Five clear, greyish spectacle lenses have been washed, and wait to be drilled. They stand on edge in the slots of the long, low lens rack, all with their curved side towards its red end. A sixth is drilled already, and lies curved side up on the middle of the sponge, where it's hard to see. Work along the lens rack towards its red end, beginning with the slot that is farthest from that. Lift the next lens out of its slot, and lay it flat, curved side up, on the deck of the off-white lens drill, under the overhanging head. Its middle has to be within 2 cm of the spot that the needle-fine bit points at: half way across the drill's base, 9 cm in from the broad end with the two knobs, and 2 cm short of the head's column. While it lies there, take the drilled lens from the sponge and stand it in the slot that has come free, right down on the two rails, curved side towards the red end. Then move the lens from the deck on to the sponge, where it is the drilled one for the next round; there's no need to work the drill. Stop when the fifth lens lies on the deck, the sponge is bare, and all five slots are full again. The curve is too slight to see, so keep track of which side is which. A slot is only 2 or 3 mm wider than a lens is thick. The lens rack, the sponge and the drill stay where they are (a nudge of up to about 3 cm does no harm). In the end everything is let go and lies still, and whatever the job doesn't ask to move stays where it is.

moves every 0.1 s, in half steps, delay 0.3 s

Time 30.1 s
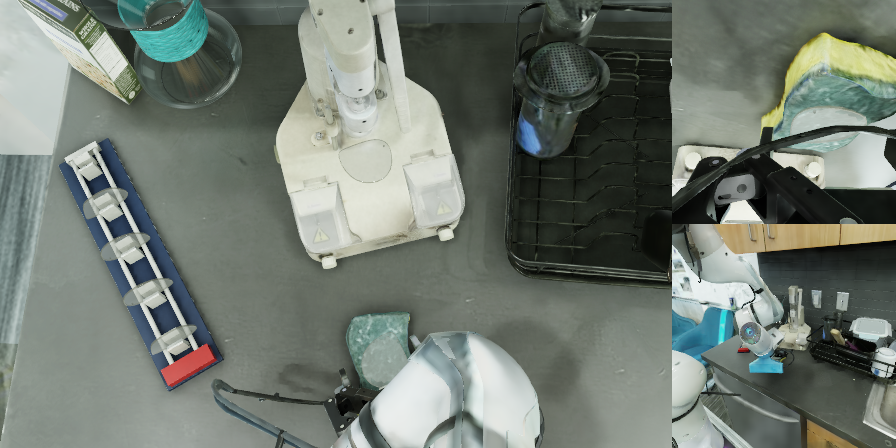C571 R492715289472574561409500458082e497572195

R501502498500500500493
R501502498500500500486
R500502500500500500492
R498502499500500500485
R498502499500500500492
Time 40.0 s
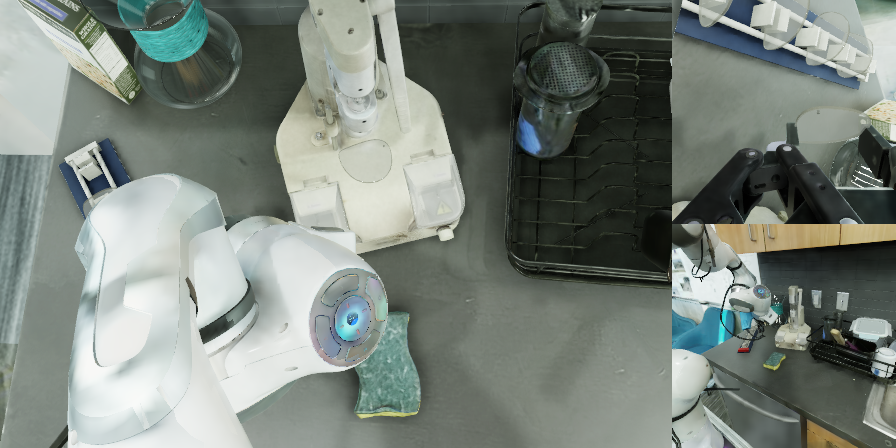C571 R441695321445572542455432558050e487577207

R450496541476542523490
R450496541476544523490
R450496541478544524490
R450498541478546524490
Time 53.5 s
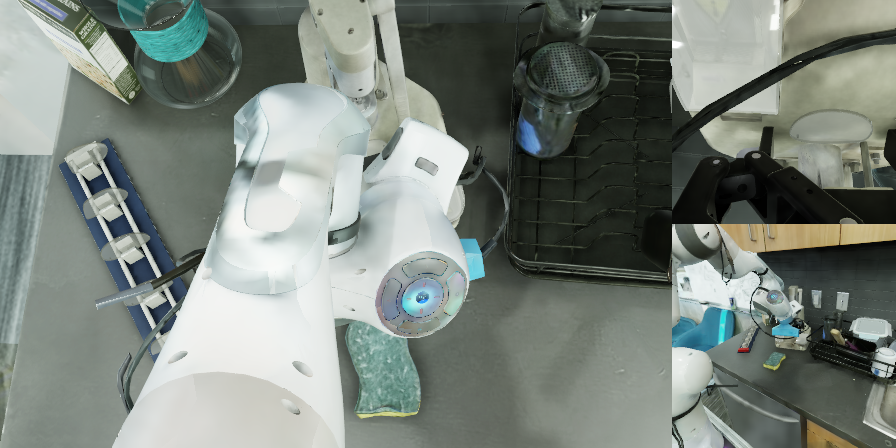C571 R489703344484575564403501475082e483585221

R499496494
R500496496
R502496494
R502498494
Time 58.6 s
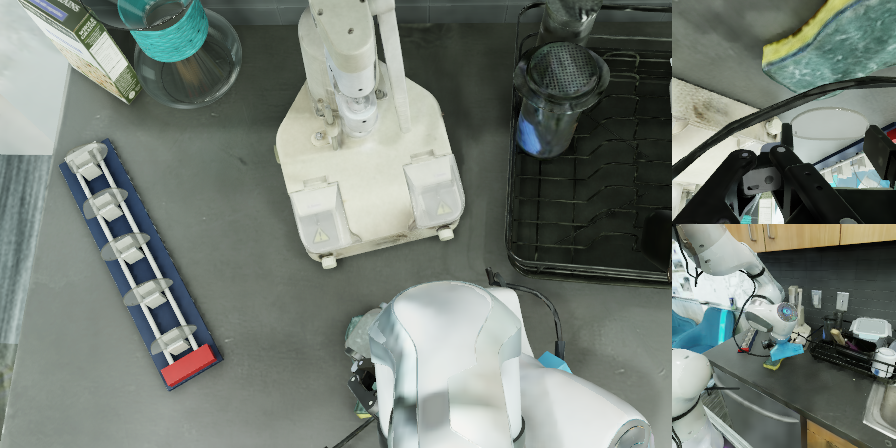C571 R489705292446575539440498420057e502571190

R515518495504490498490
R515522503501492498490
R516522508
R517524511
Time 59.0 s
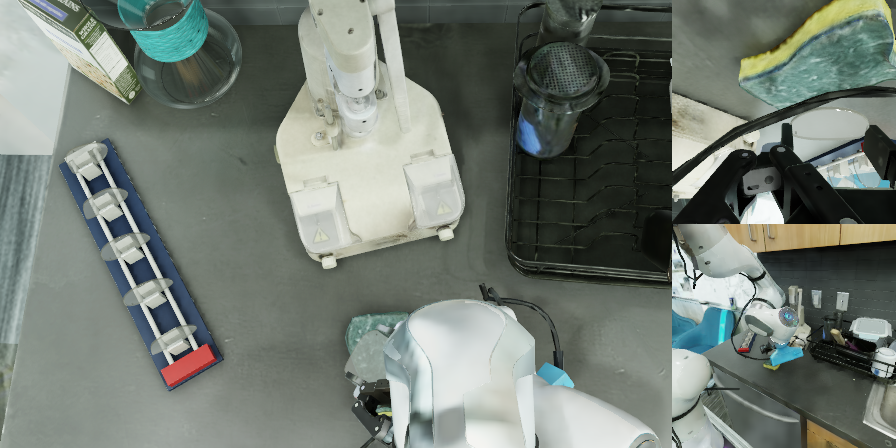C571 R489707287443574536446499416057e503571190

R516522515
R518520521
R516516522
R517516525
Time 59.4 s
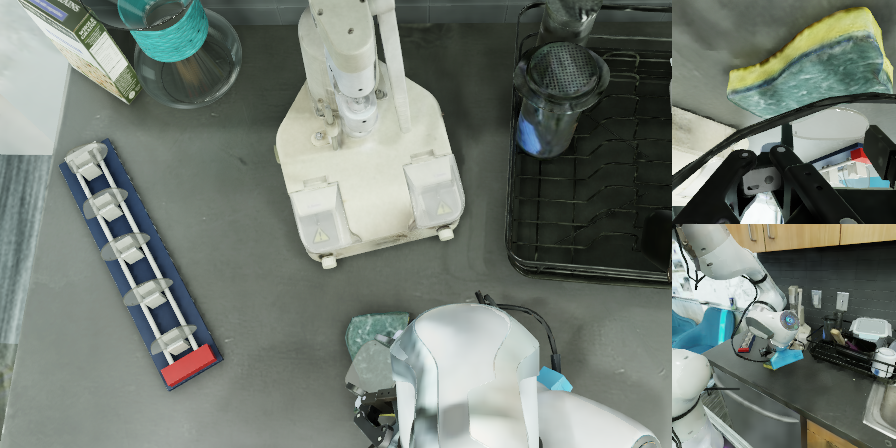C571 R488710285442574533449499414057e502571192

R517518525
R516514527
R517510525
R516504527
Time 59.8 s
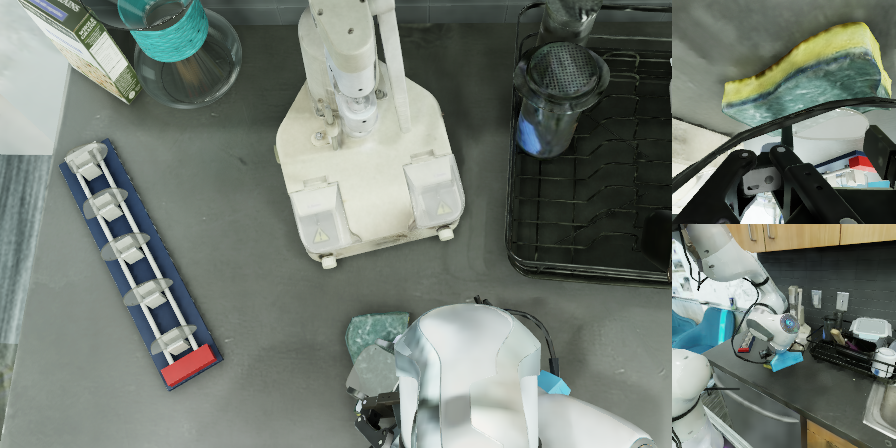C571 R488713284442574533449499414057e502572194

R516500527
R516500527
R515500524
R515502521
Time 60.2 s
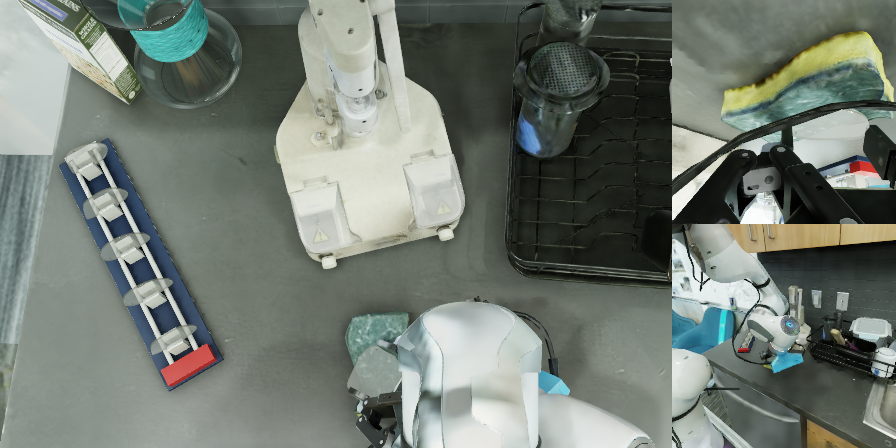C571 R489714285442575533449499414057e501572196

R510504514
R505504508
hold
R496500500
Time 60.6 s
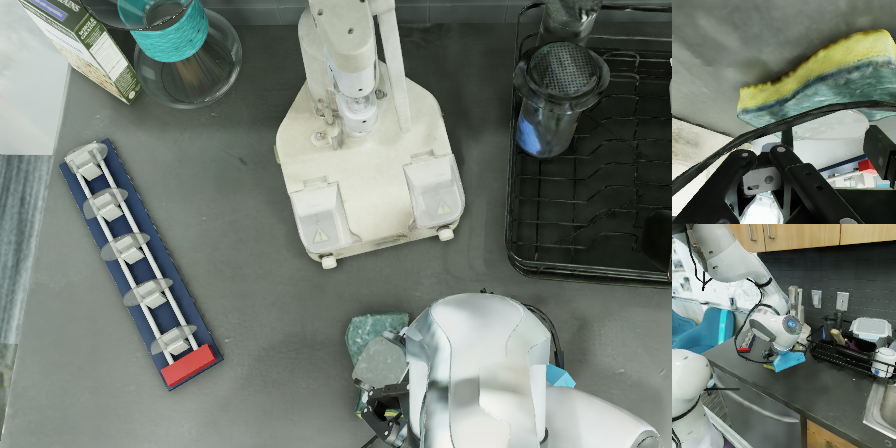C571 R491713287443574535448500415057e501573197

R495498497
R497496498
R499496497
R499496497
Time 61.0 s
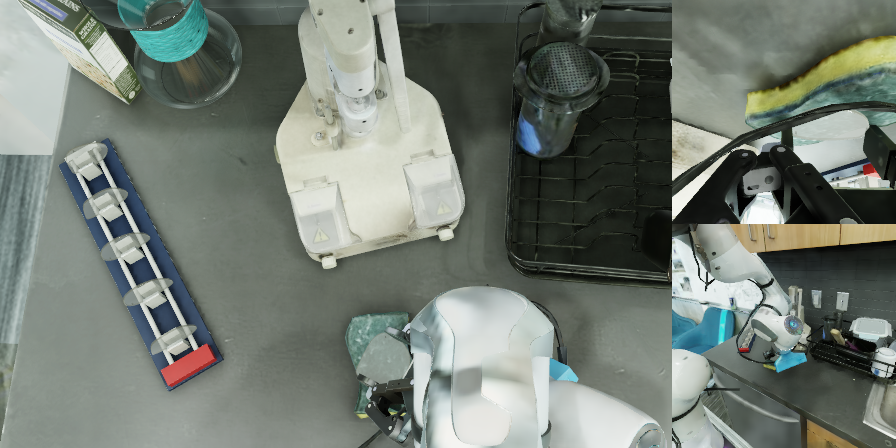C571 R491714288443575534448500414057e500573199

R499496497
R499496497
R499496497
R499496497
R499496497
R499496497
R499496497
R499496497
R499496497
R499496497
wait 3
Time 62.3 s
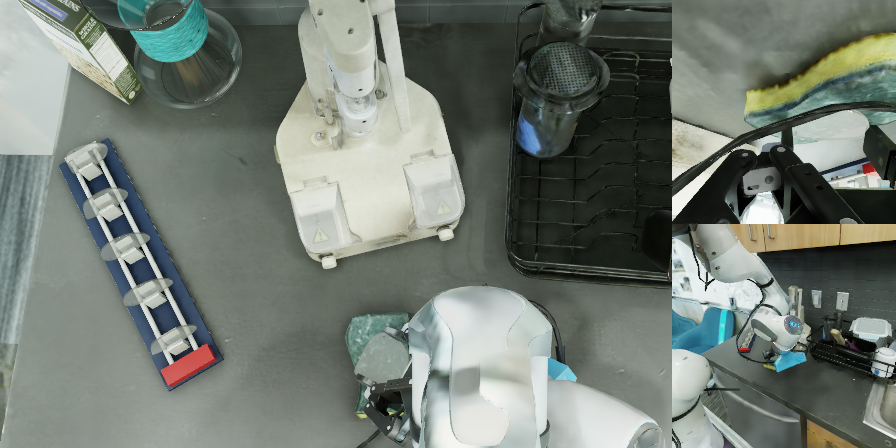C571 R491714288443574534448500414057e501573199

hold
hold
hold
hold
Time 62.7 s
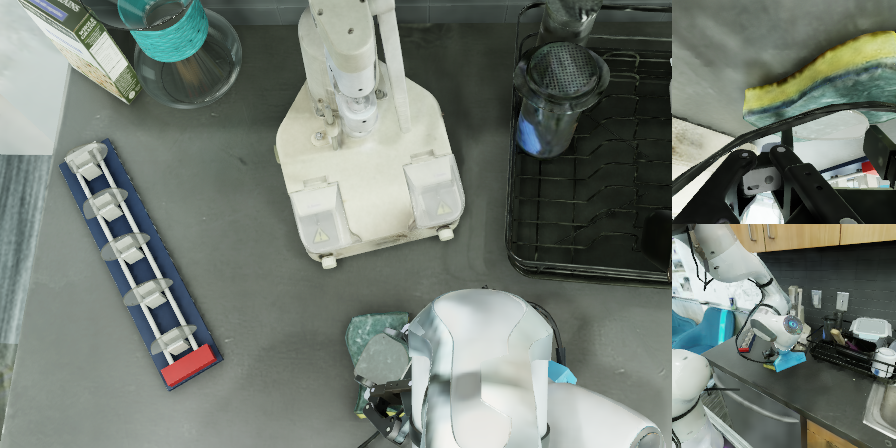C571 R491713288443574535448500415057e501573198

R500502500500500500525
R500502500500500500525
R500500500500500500525
R500500500500500500519
R500486500500500500512
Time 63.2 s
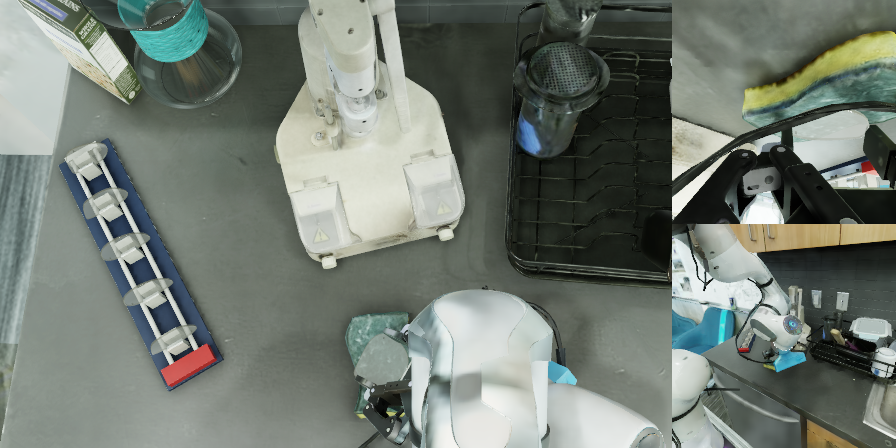C571 R491713288443574535448500415063e501573198

R500472500500500500506
R492446505493504503506
R485422505488508507500
R467422514478518512500
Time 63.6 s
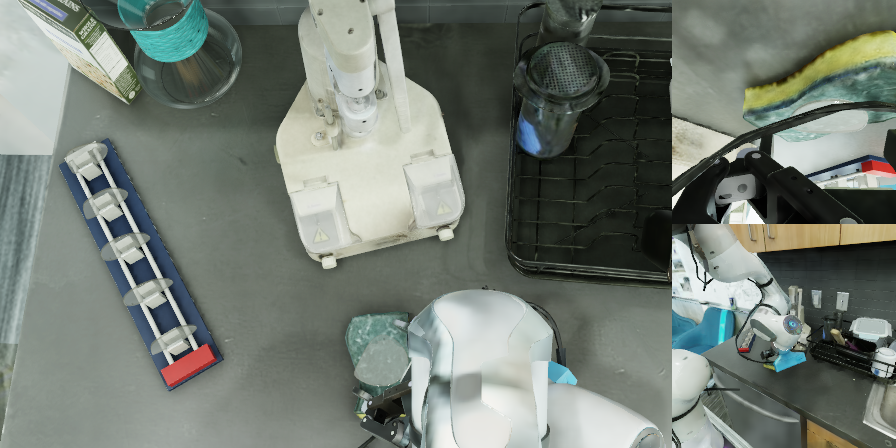C571 R491713288443574535448500415087e501572196

R451430521471526515500
R445452522465530518500
R444472524460532517500
R448486529460532517500
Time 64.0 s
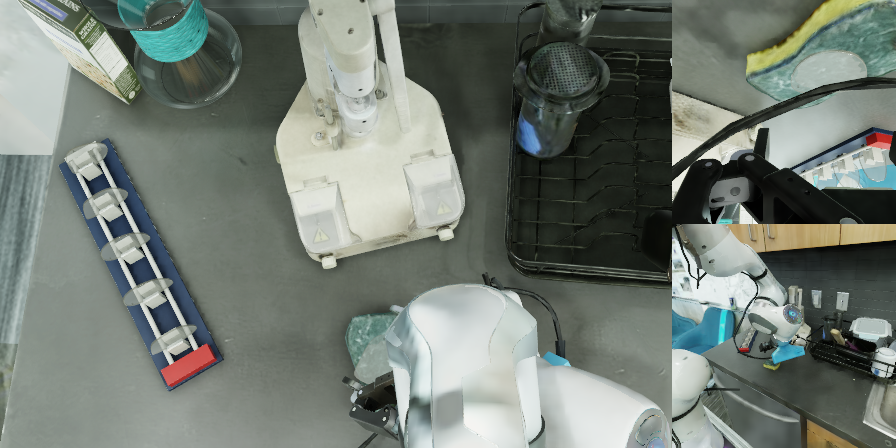C571 R487702291442574534441491419088e503571190

R449490531460534515500
R450494534460534515500
R450498537460536515500
R451500540460536515500
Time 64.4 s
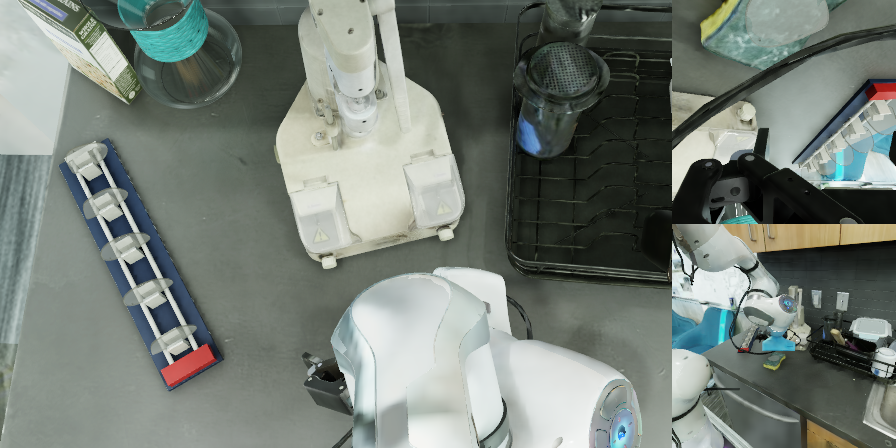C571 R479697293439573532430471435088e502570187

R452504541461538513500
R451508542461538513500
R450510544461540513500
R448512548463542514500
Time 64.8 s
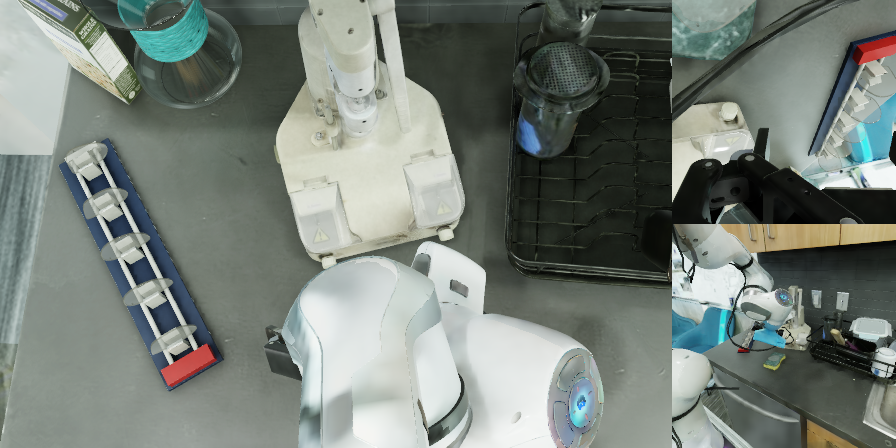C571 R471694296438572530424453456088e501570187

R447512549464542515500
R447514549464544515500
R445514548463544517500
R445514548466544516500
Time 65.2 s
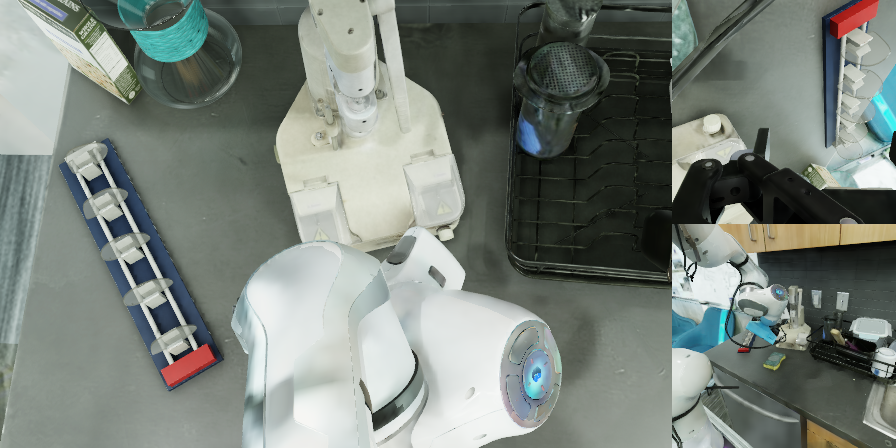C571 R465692300439573530421442481088e499571189

R445514548468544517500
R445514548468546517500
R445516548468546517500
R445516548468546517500
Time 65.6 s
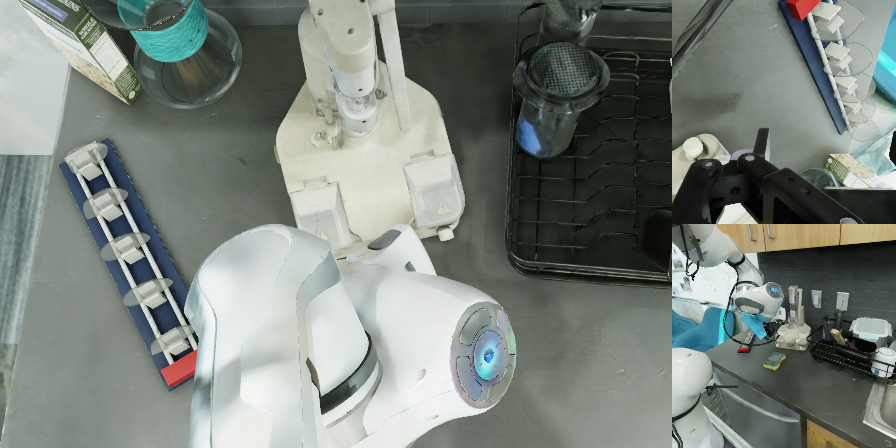C571 R457691304439572532426434508088e496571192

R445518548468546517500
R445518548469546518500
R445520548469546518500
R445522548471546519500
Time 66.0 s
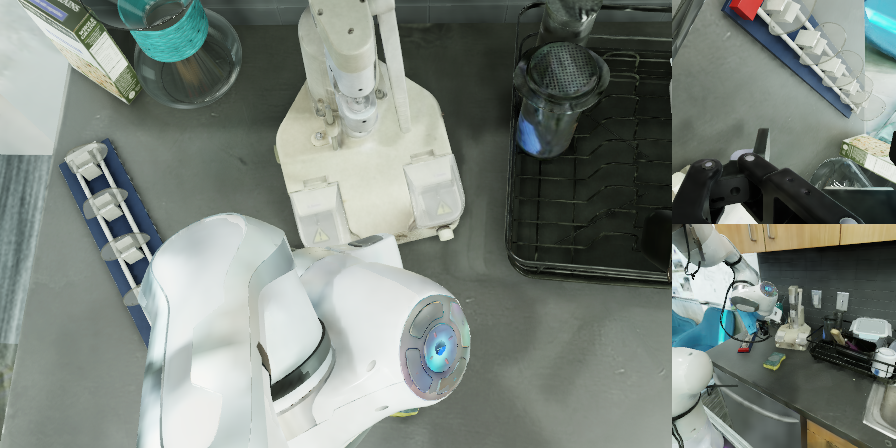C571 R451690308440572536437430534088e494572195

R445522548472546518500
R443522549472546518500
R443522549472546518500
R443524549473546520500
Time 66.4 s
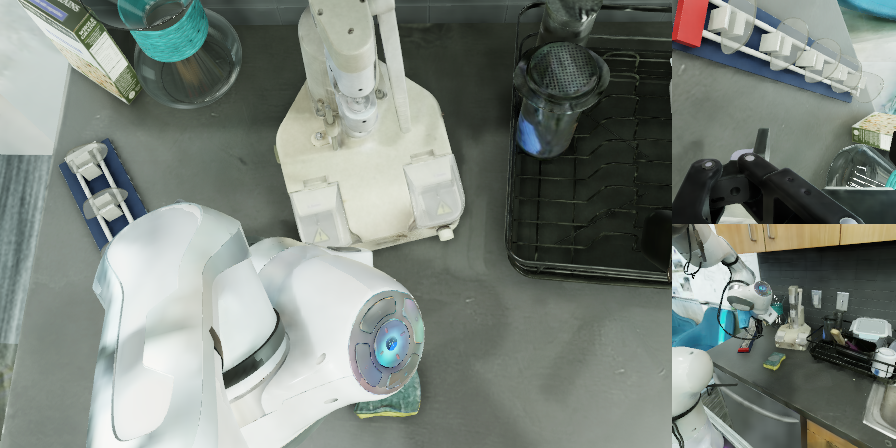C571 R444690312441571540455431557088e490573197

R443524549473548520500
R445526548474548522500
R444528547474548522500
R444528547474546522500
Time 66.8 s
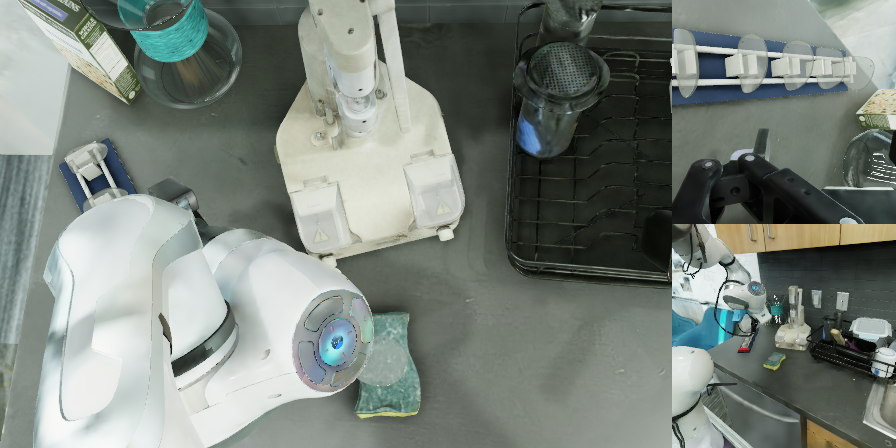C571 R437689316444570544477436573088e487574200

R444530547474546522500
R443530549477548521500
R443530549479548522500
R441532548478548524500
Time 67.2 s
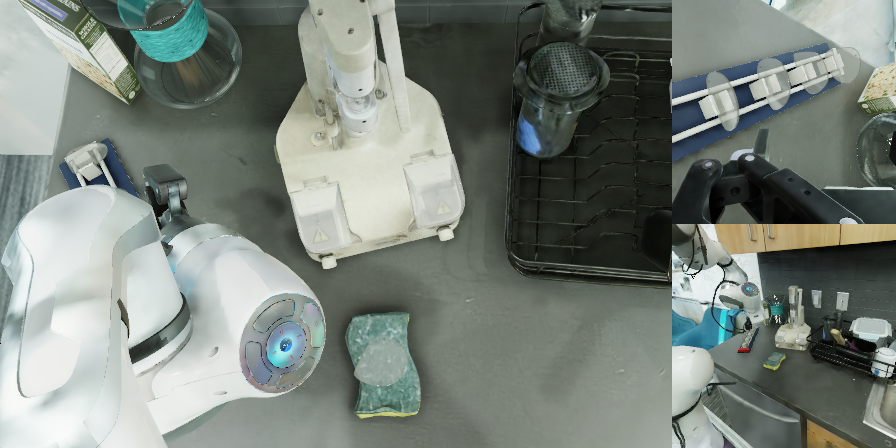C571 R431690320447569548503444583088e483576204

R442532546478546524500
R444534547478546524500
R445534548479548525500
R445536548479548525500
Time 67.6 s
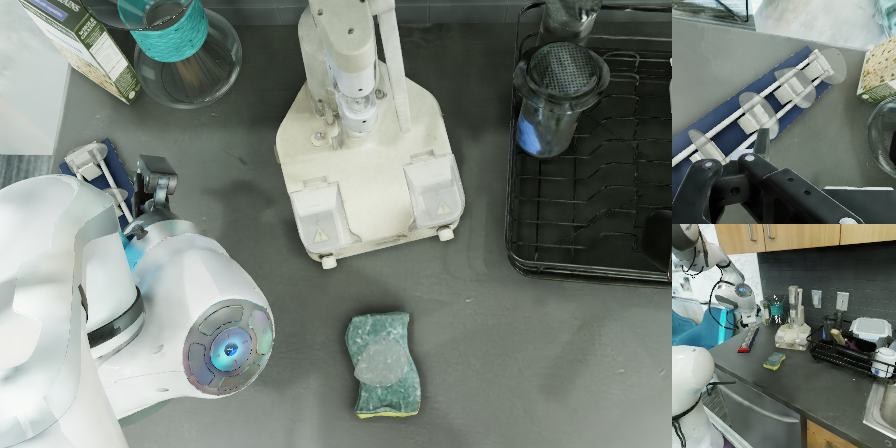C571 R424691324451569553529455584088e478579207

R444536547479548525500
R444540547481546526500
R444542547481546526500
R446550546483546527500
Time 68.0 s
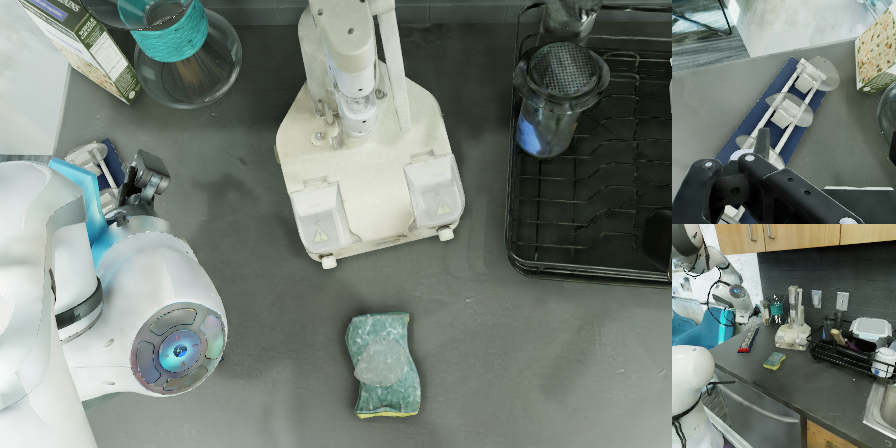C571 R419692328455568558554469578088e473582211

R449556546483546527500
R461572539484544525500
R475580536486540522500
R484572532491528513500
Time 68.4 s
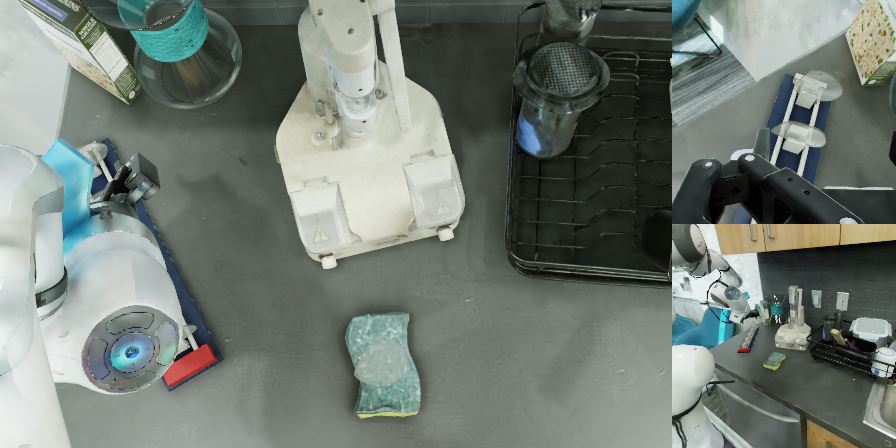C571 R412695331458567561574486566088e468586215

R487566527495518508500
R485556526498512506500
R487550525501508506500
R487540525502506504500
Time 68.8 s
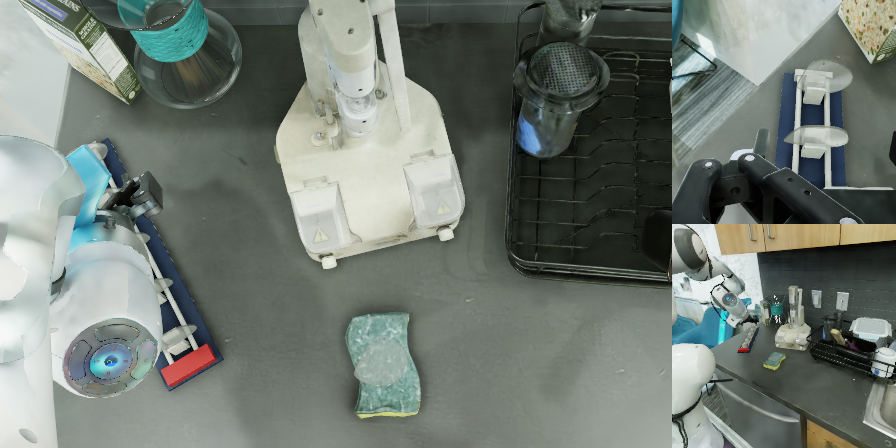C571 R411703332463568563585497553088e462591218

R488536523
R486534522
R486534522
R486534522
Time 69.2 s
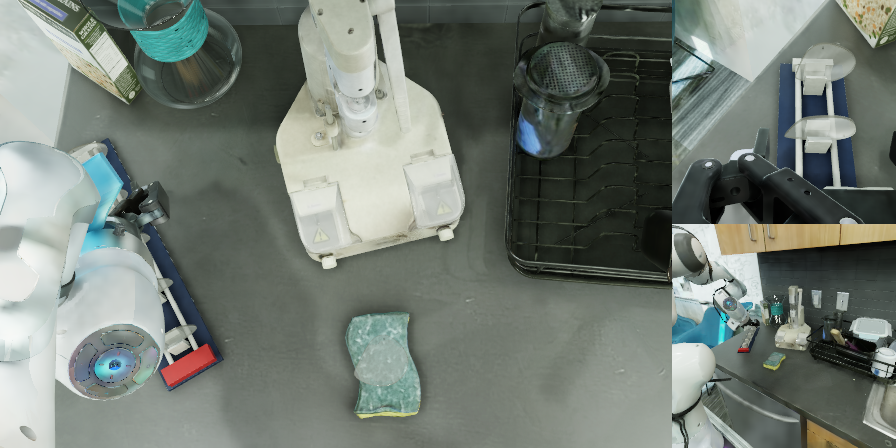C571 R411708332463568564587500550088e459594219

R488536523
R488536523
R488532523
R489526521
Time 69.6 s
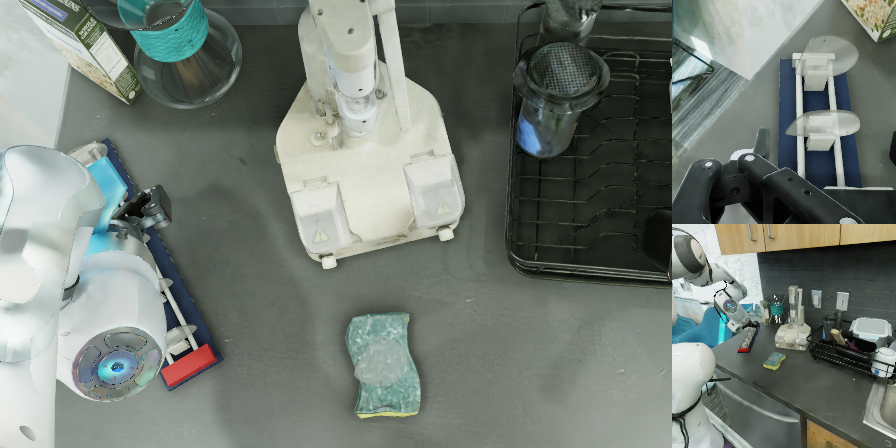C571 R410710333463568564587501549088e458595220

R487520520504498498500
R487518520506496499500
R487516520506496499500
R487518520504498498500
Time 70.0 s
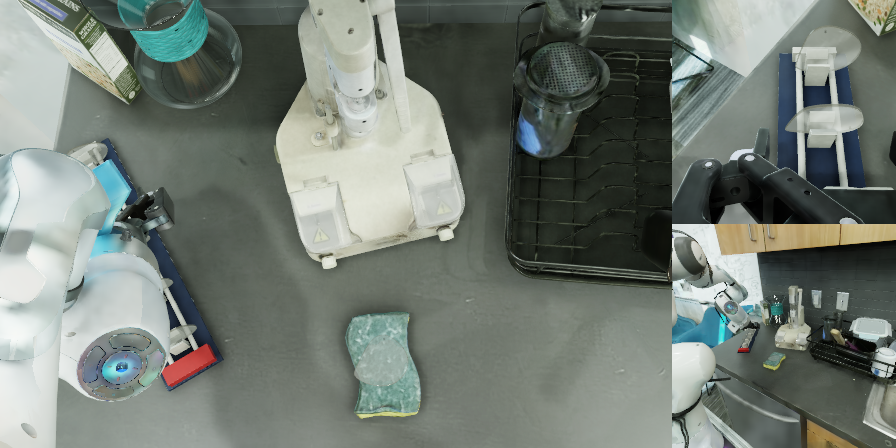C571 R410712333463568563587501549088e457596220

R491518518
R491514513
R495508508
R500502504
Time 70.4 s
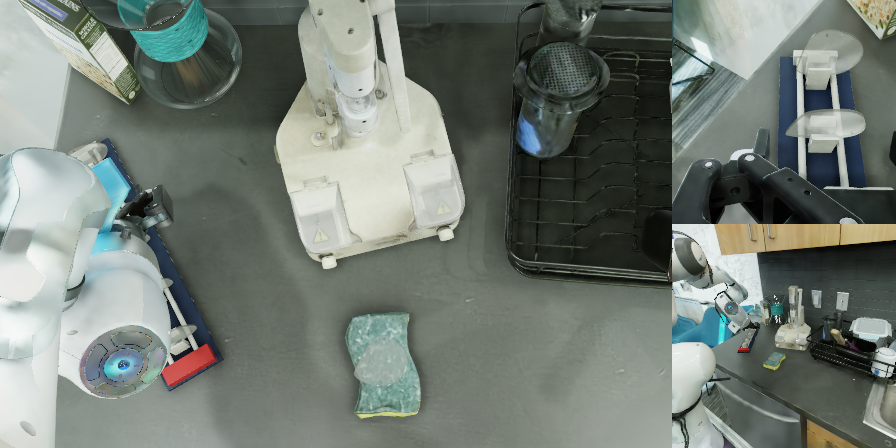C571 R409713334463567564587501550088e456597221

R504496500
R506494499
R505494496
R503494495
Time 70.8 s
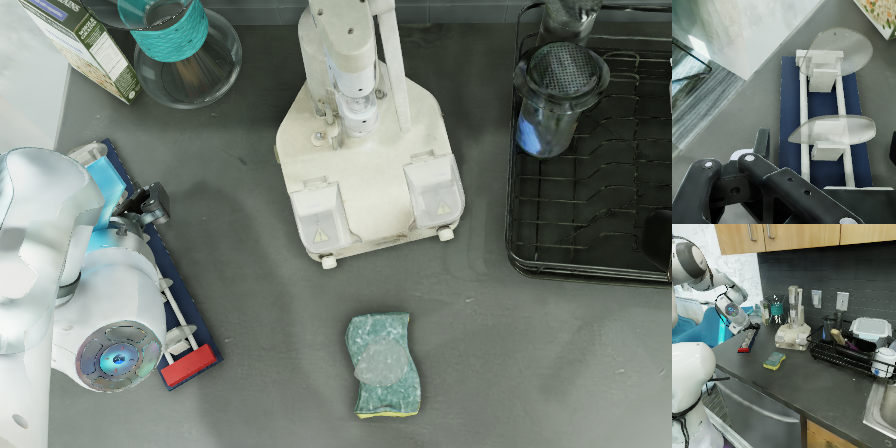C571 R408715336463567564587499550088e454599222

R502494494
R502494494
R502494494
R502494494
R502496494
R502498494
R503500492
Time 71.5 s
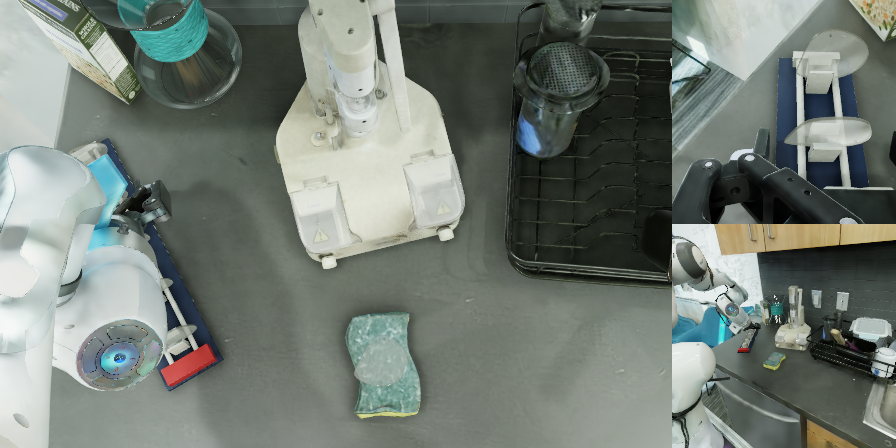C571 R409714336464567565587499550088e454599222

R503502492
R502502494
R500500496
R497500498
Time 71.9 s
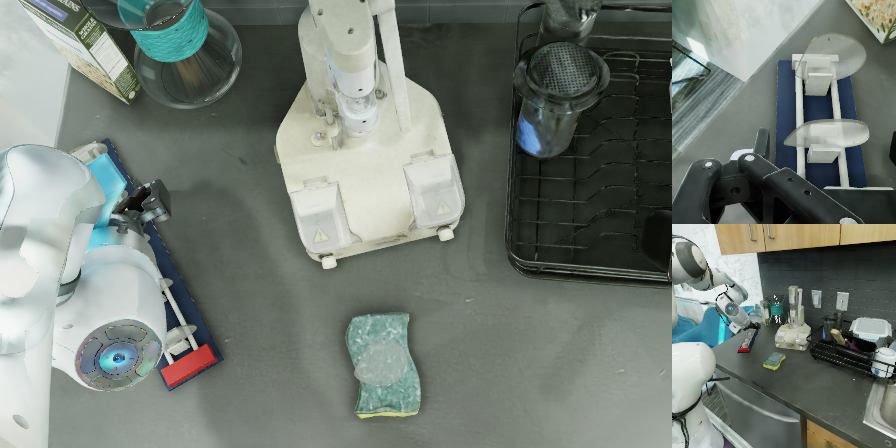C571 R409714336464567565587499549088e455599221

hold
hold
hold
hold
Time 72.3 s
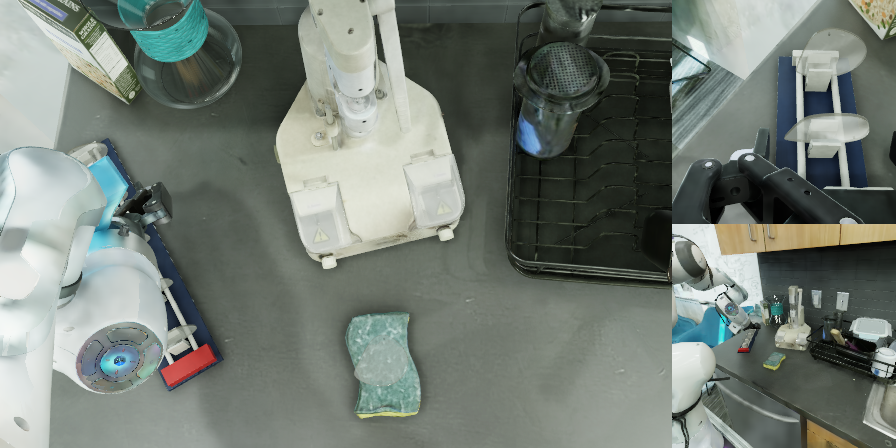C571 R409714335464567564587500550088e455599221

hold
R501500503502500501467
R501500503502500501467
R501500503502500501460
R501498503500500500460
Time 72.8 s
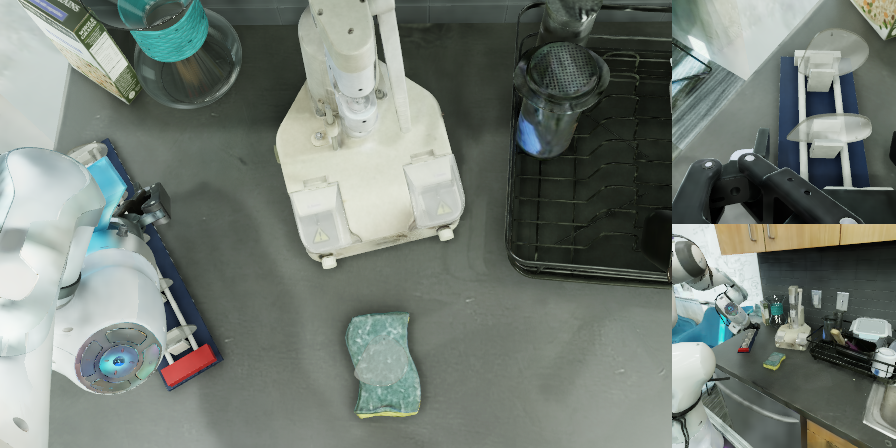C571 R409714335464567564587500550087e455599221

R501498503500500500460
R501498503500500500460
R501484503500500500460
R501470503e505486489
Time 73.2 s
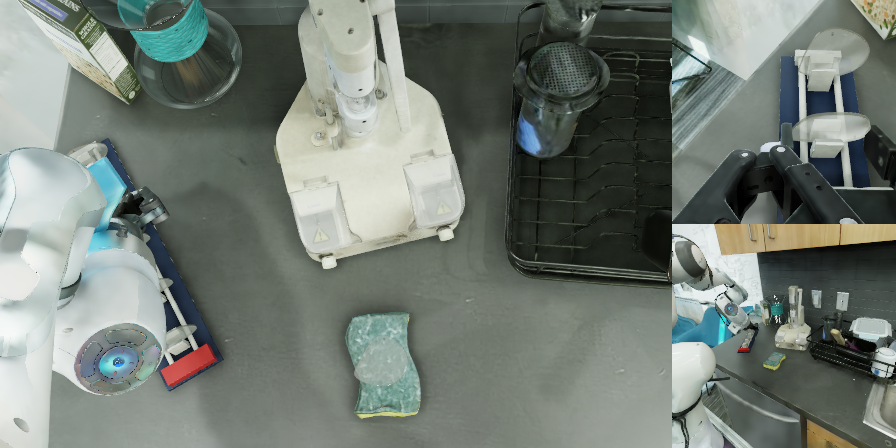C571 R409714335464567564587500550057e455599221

R508440503502496497490e522470484
R513416501502494494490
R531418496505484484490
R549428491508474477490
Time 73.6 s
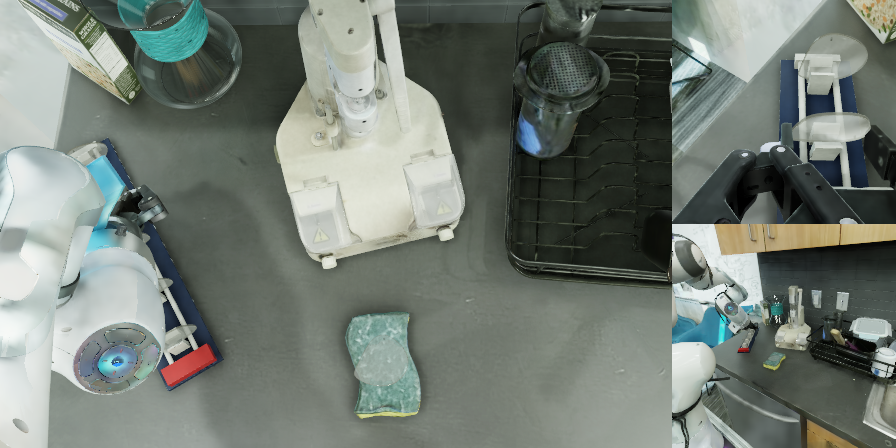C571 R409711335464567565586498550057e456597220

R562452485509468470490
R564472482512464467490
R560482481511460464490
R550484482512458463490
